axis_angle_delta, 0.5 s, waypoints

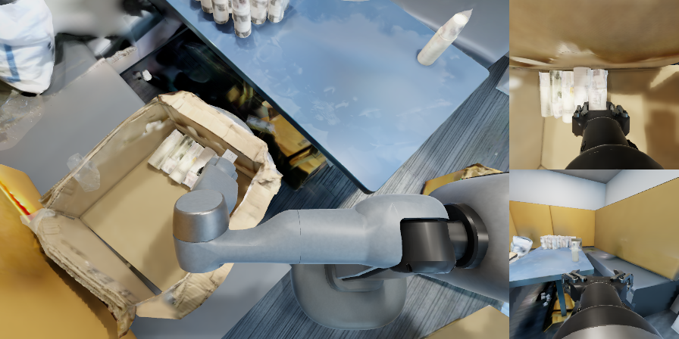R 305 -441 444, 89 39 -25, 41 -91 2, 103. L 253 657 36, 19 30 -94, -52 -78 -35, 50. Camera -23 470 1091, 28 0 -96, -1 -100 0

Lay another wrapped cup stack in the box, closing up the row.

left position: 0.0 0.2 0.1; rotation: 0.87 0.50 0.02 0.5; gripper: 6.6
